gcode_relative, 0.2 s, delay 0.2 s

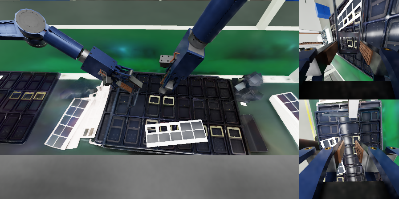R 310 -40 198, 9 32 -94, 98 -19 3, 25. L 339 59 153, -14 -75 -64, 11 63 -77, 48. Base. Head 0 57. Camera 22 2 559, 55 1 -84, 0 -100 -1

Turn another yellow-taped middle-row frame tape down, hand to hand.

T1 G91 G1 X1.7 Y-4.7 Z-8.0 A-4.8 B1.1 C0.8 S26.3
T2 G91 G1 X4.7 Y-1.2 Z-8.4 A5.1 B-1.9 C0.7 S42.9
